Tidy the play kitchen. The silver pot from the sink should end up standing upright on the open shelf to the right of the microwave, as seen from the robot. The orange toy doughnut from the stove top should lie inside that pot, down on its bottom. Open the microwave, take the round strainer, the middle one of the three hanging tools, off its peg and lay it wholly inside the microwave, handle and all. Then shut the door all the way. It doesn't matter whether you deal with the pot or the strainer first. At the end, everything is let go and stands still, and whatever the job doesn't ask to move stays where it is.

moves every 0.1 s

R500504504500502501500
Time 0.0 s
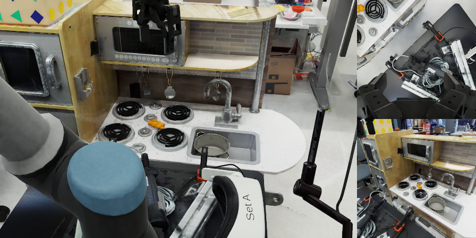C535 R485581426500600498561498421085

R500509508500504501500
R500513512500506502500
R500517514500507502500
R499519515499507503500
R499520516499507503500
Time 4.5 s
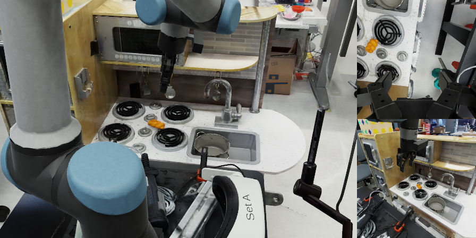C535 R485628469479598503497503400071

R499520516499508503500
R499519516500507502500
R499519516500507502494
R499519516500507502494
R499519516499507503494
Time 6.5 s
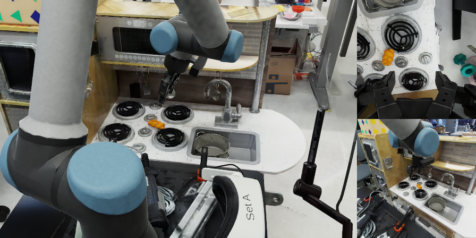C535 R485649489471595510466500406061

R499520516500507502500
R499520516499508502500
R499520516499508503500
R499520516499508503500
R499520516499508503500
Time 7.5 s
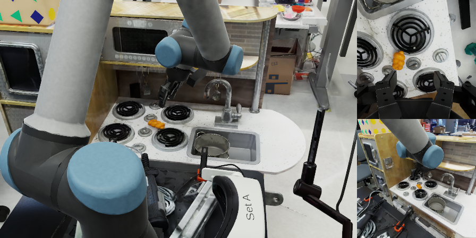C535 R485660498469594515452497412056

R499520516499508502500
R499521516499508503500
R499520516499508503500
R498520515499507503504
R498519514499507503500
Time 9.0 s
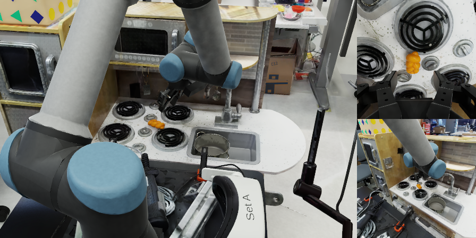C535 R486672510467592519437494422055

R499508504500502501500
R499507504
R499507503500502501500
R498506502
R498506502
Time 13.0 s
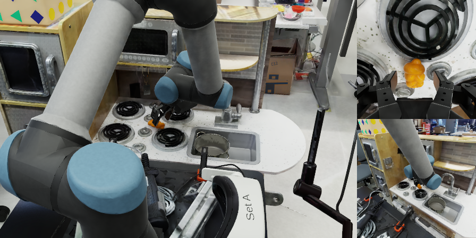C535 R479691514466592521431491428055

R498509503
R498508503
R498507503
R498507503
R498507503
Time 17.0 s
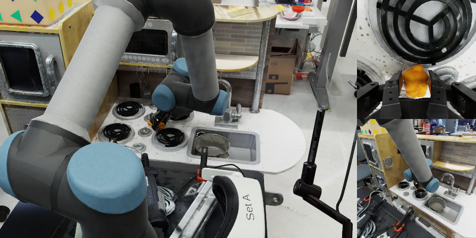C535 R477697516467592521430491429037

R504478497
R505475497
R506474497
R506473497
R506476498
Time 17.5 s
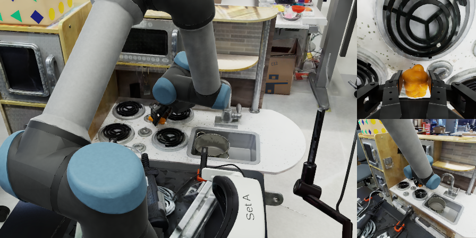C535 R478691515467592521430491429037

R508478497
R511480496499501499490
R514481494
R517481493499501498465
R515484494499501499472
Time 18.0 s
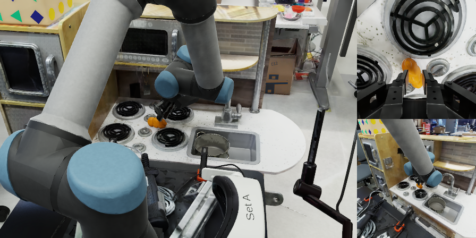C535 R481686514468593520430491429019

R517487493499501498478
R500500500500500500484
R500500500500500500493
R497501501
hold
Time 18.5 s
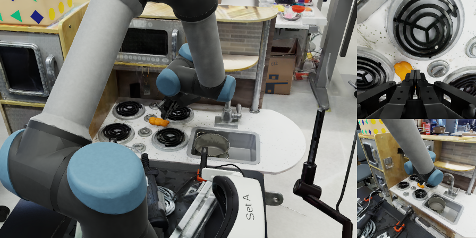C535 R483684513468593520430491429001

hold
hold
hold
R496499497500495494515
R492498493500490489515
R492498492500489488515
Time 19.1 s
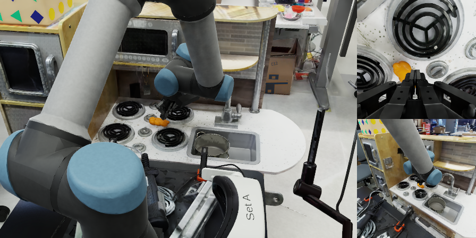C535 R482685512471594519432493427007

R491497492501488487524
R491496493501487486513
R492496496501487486516
R492496499501487486516
R494496504501488487519
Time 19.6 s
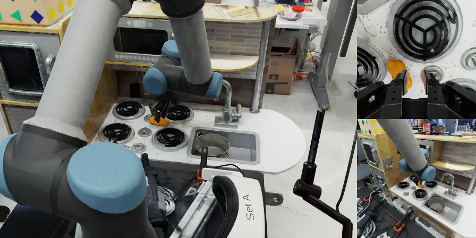C535 R479685511482597516442503419028

R495496508500489487517
R496495510500490488511
R497495511500490489511
R497496511500491490500
R498498508500493493500
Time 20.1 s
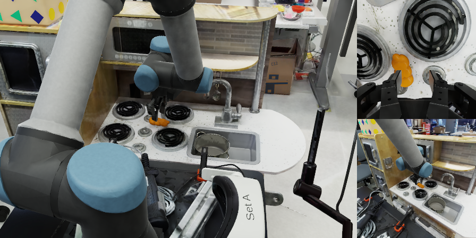C535 R477683514492599515451510413043

R498499507500494494510
R499500507500495495509
R499500507500496496509
R499500507500496496509
R499500506500496496500
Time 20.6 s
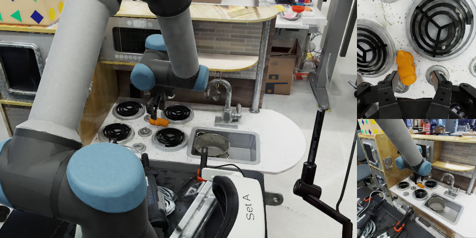C535 R477683516496599515456512411052

R499500505500497496500
R500500505500497497500
R500500505500497497500
R500500504500497497500
R500500504500497497500
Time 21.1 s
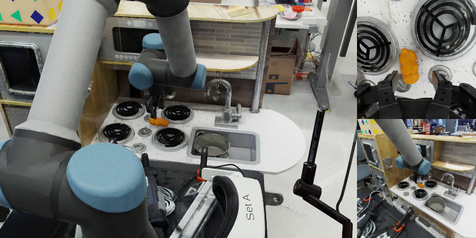C535 R477683517499599516459514410052

R500500504500498497500
R500500504500498497500
R500500504500498497500
R500500504500498498500
R500500504500497498500
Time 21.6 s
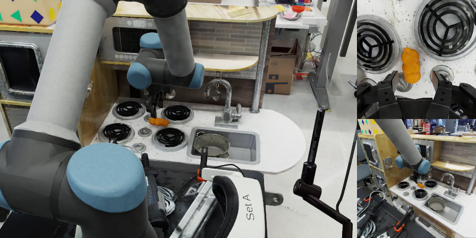C535 R476683519501599516461515409052

R500500504500497498500
R500501504500497497500
R500501503500498498500
R500501502
hold
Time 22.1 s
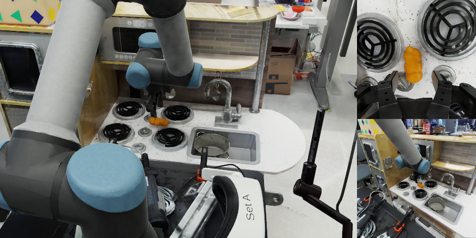C535 R476683520503599516464516408052

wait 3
R501506502499499499500
R501511503499498499500
R500516504499497499500
R500518504499497499500
R500518504499497499500
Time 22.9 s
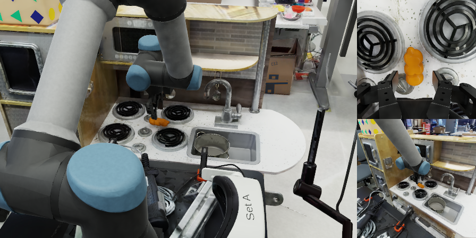C535 R476686521504599515466516407052

R500517504500497499500
R500516504
R500514504500498499500
R500510503
R500509502
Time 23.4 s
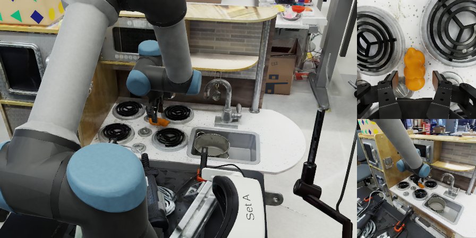C535 R476691522504599515468516406052

R500509502
R500509502
R500509501
R500508501
R500508501
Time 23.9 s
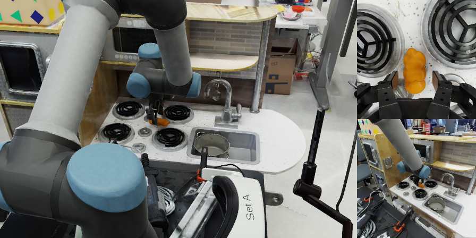C535 R476693522505599515469516406052

R500507501
R500506501
R500506501
R500505501
R500505501
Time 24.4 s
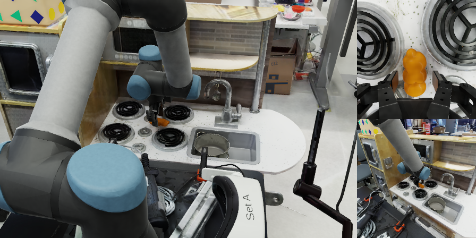C535 R476695523505599515469516406052

R500504500
R500504500
R500503500
R501504500
R501504501
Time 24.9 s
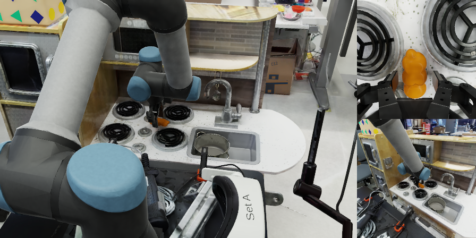C535 R476696523505599515469516406052

R501504501
R501503501
R500503500
R500503500
R500503500
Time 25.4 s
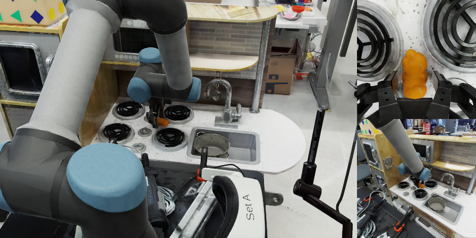C535 R476697523505599515469516406052

R501503500
R501502500500500500460
R501501500500500500460
R500500500500500500460
hold
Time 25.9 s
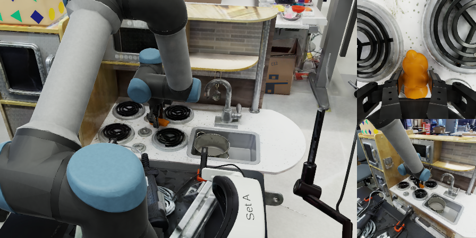C535 R476698523505599515469516406038

R500500500500500500461
R500500500500500500463
R500500500500500500463
R500500500500500500463
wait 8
R500495497
R499489494
R499484492
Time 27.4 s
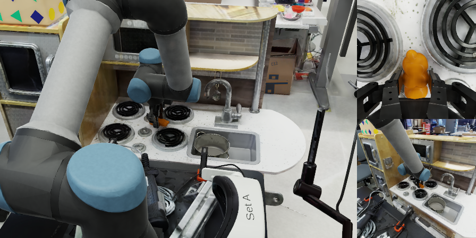C535 R476697523505599515469516406037

R499480490
R499477489
R499476489
R498475489
R499477490
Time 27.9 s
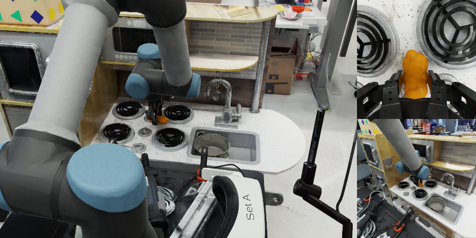C535 R476692519505599515469516406037

R501477489500501500490
R503478488
R505477487500503500490
R507477487500503501490
R506481489500503501490
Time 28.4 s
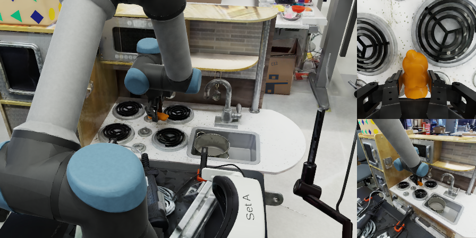C535 R477686516505599515468515407037

R510484490499504501490
R513488490499505501490
R517490490499506501490
R520491489499507502490
R519492490499507502490
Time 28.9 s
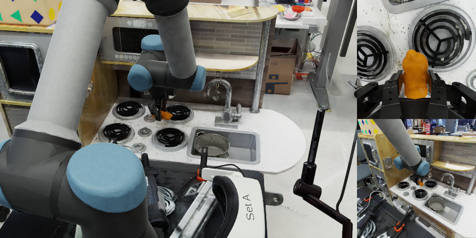C535 R481683513504599513463514408037

R519494490499507502490
R520495491499508502490
R521497491499508502490
R522497491499508502490
R523498492499508502490
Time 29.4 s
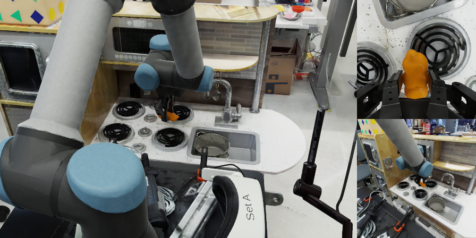C535 R487682510503599512456512411037

R524498492499508502490
R524498492499508502490
R522498492499508501490
R522498492499508501490
R522498492499508501490
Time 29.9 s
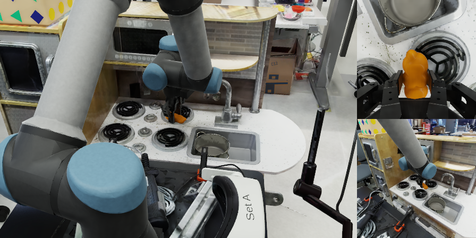C535 R494683508503599510449510415037

R522498492499508502490
R523498491499508502490
R523498491499508502490
R523498491499509502490
R523498491499509502490
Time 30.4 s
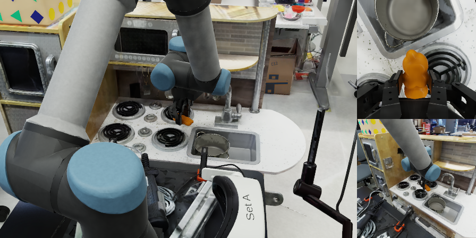C535 R500683506502600509442508419037

R521498492500508502490
R522498492500508502490
R522498492499508502490
R522498492499508502490
R523498492499508502490
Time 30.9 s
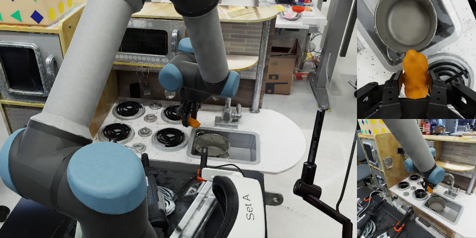C535 R507684503500600507435506424037

R523498492499508502490
R524498493499508502490
R524498493499508501490
R522497494500508501490
R521498494500507501490
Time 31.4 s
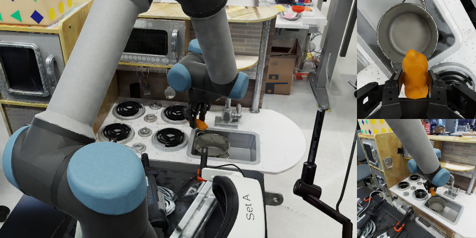C535 R514684501499600506429504429037

R519498494500507501490
R518498495499506501490
R516498495499506501490
R515498496499505501490
R514498496500505501490
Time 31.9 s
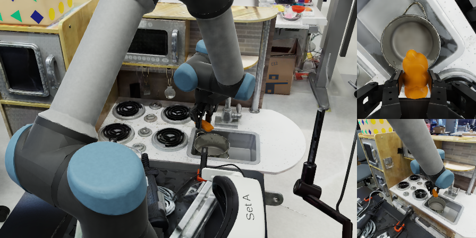C535 R519684499499600505425503434037

R513499496500504501490
R511499497500504501490
R510499497500504501490
R509499498500504501490
R508499498500503501490
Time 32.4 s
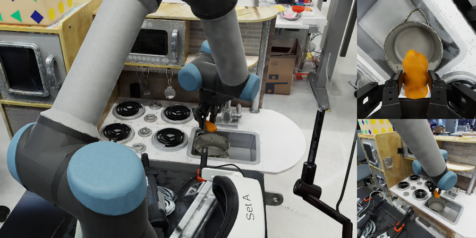C535 R522684498498600505423502437037

R508499498500503501490
R507500498
R506500498
R505500498499502501490
R505500498
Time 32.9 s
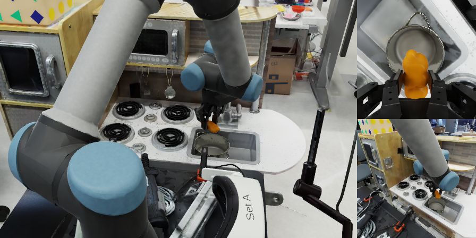C535 R524684498498600505421501438037

R504500498
R504500498500502501490
R504500498
R504500498
R504500498500502500490
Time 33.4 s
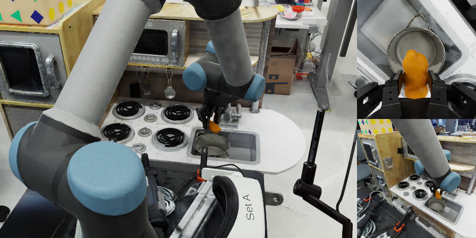C535 R525684497497600505421501439037

R504501498
R504501498500502500490
R504501498
R504501498499502501490
R503500499
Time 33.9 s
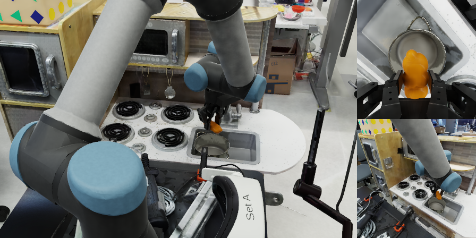C535 R526684497497600505420501440037

R502500499
hold
hold
hold
hold
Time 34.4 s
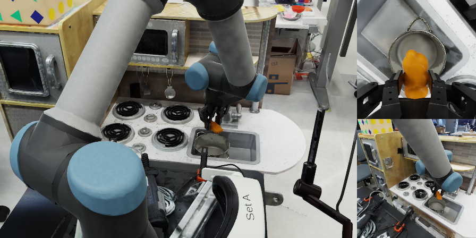C535 R526684497496600504419500441037

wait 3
R500506500
R500512499501498500490
R500518499
R499521498501497499490
R499524498500497499490
R498525497500497500490
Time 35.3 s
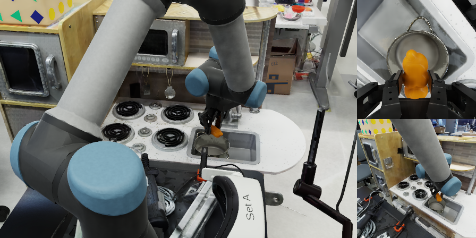C535 R527689497497600505420500440037

R498525497500497500490
R498525497500497500490
R499525498500497500490
R500524498
R500523499500497500490
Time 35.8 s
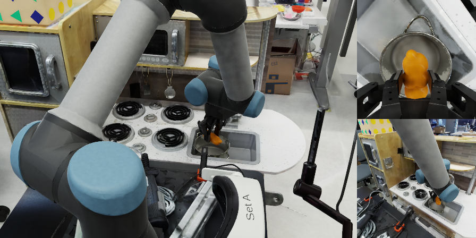C535 R526696496496600504422500438037

R500522499
R500520499
R500519499
R500516500
R500514500
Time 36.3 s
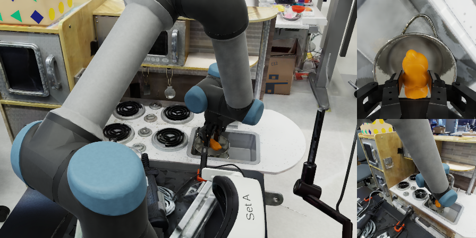C535 R526702495496600504422500437037

R500513500
R500512500
R500511500
R500510500
R500509501
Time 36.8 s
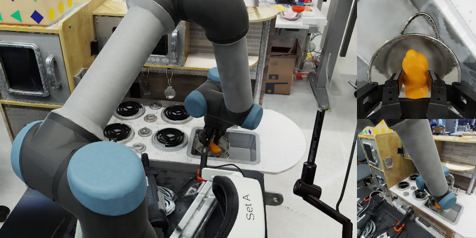C535 R526706495496600504423500437037

R500508501
R500507501
R500507501
R500506500
R500506500
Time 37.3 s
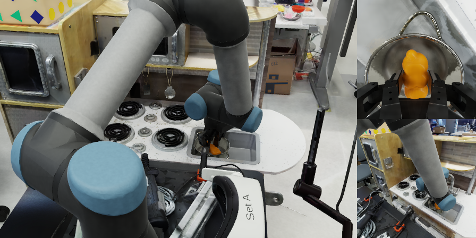C535 R526708495496600504423500437037

R500505500
R500505501
R500504501
R500504501
R500504501
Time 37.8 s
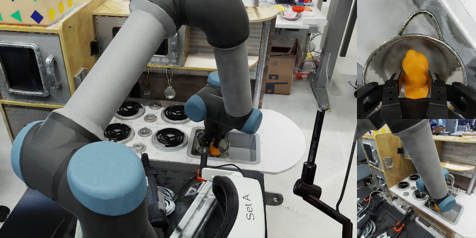C535 R526710495496600504423500437037

R500504500
R500504500
R500503500
R500503501
R500503501
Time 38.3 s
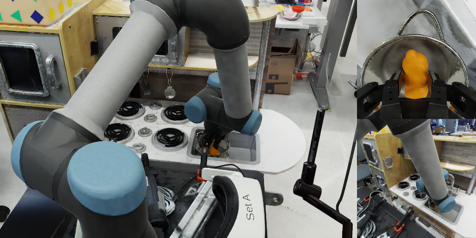C535 R526711495496600504423500437037

R500503501
R500502501
R500502500500499499514
R500501500500499499513
R500500500500499499513
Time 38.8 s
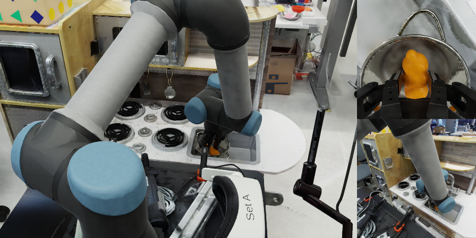C535 R526711495496600504423500437038

R500500500500499500513
R499500500500499500511
hold
hold
hold
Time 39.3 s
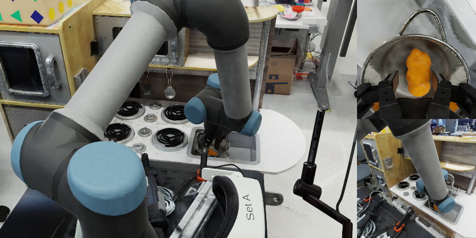C535 R526711495497600504423500436050

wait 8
R500494500
R501488500
R501482501
R501477501
R501474502
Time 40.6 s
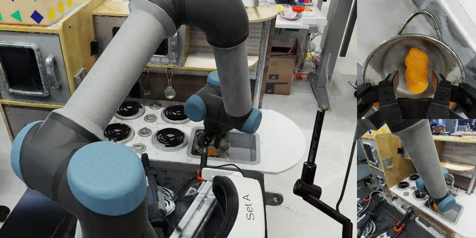C535 R526709495496600504423499436050

R501473502
R502472502
R502474502
R503474503503500501500
R505474503505500503500
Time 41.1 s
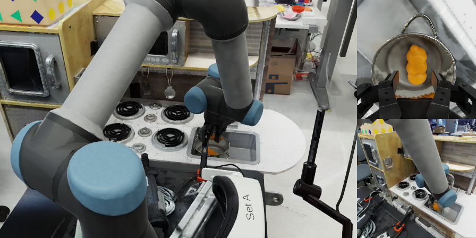C535 R526702495496600504423499436050

R506475504506500504500
R510478506510500508500
R514481508514500511500
R513486507512500509500
R515490508515500511500
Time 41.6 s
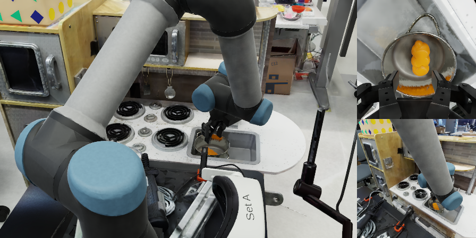C535 R528697496487598514423499436050

R515493509516500511500
R515494509516500511500
R515497508516500512500
R515498507515500512500
R514499506514500511500
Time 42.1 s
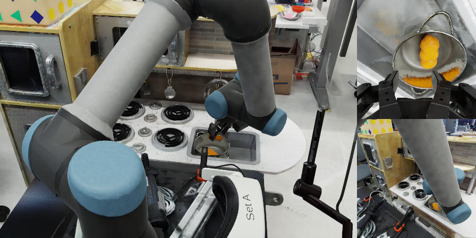C535 R532695499475592529423500436050

R513499506513500510500
R512499506512500509500
R512500506511500508500
R511500506510500507500
R511500505509500507500
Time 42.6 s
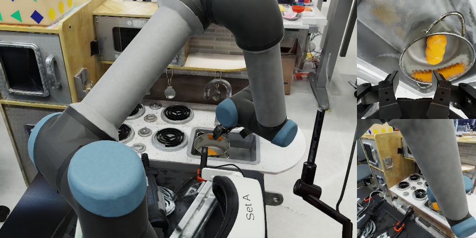C535 R534695500466585540423499436050

R510500505508500506500
R509500504508500506500
R508500504506500505500
R507499503506500504500
R507499503505500504500
